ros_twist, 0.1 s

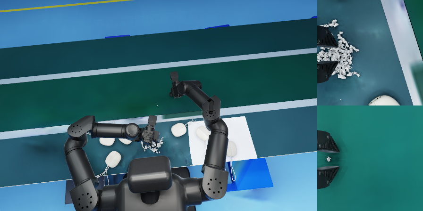R 627 -208 29, 30 1 -96, 5 -100 0, 28. L 293 -18 66, 0 0 -100, -29 -96 0, 27. Camera 51 -48 1270, 37 -2 -93, -11 -99 -2

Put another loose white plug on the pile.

right_twist: {linear: {x: 0.002, y: 0.001, z: -0.025}, angular: {x: 0.00, y: 0.00, z: 0.00}}
right_gripper: {position: 0.025}
left_twist: {linear: {x: -0.111, y: 0.097, z: -0.001}, angular: {x: 0.00, y: 0.01, z: -0.15}}
left_gripper: {position: 0.028}
